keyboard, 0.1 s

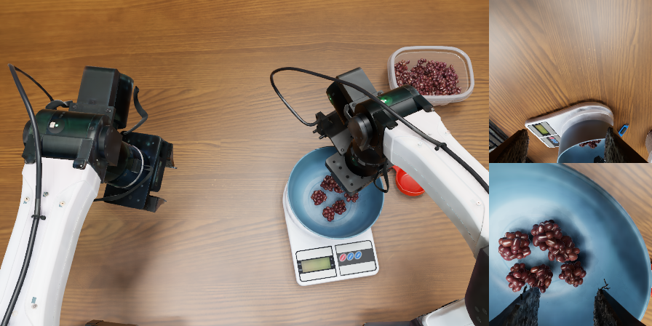R 176 796 245, 0 100 -3, 83 1 55, 32. L -133 703 212, 29 95 9, 21 -15 97, 48. Camera 912, -1 95 33, 100 1 0

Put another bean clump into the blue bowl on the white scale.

R> d5 r6 w10 i1 e2 L> x1
